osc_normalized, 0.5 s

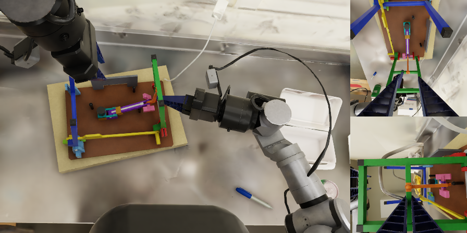R 426 -45 197, 27 96 -10, 3 -11 -99, 10. L 430 93 325, 5 -25 -97, 98 17 0, 40. Camera 142 10 878, 32 -13 -94, 1 -99 14

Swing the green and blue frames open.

[0.020, -0.101, 0.003, 0.232, 0.042, -0.006, 1.00, 0.000, 0.000, 0.000, 0.000, 0.000, 0.000, 0.21]
